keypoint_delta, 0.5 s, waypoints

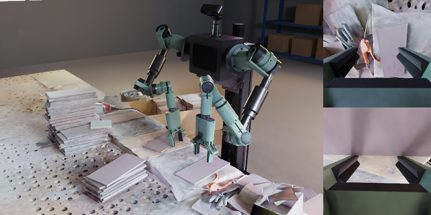R 86 853 1745, 15 98 -11, 57 0 82, 75. L 183 739 1371, -1 100 0, -56 -1 83, 75. Camera 908, 0 34 94, 100 0 0

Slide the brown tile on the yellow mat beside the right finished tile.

R424501540475500515510499470 L500500500
